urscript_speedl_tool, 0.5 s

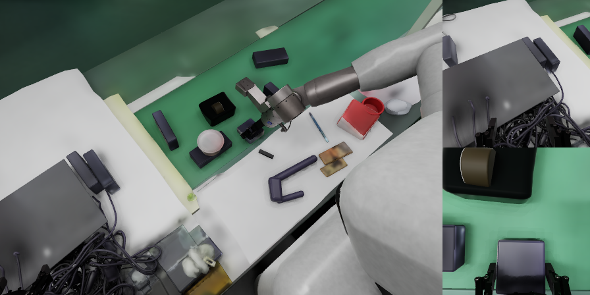R 107 819 497, -25 93 25, 77 4 63, 68. L -377 579 22, -25 60 76, 96 3 28, 70. Camera 841, 0 89 46, 100 0 0

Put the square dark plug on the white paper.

speedl(in_tool([0.002, -0.016, -0.037, 0.01, 0.00, -0.05]), a=5) # right
rq_move(154) # right
speedl(in_tool([0.000, 0.000, 0.000, 0.00, 0.00, 0.00]), a=5) # left
rq_move(0) # left
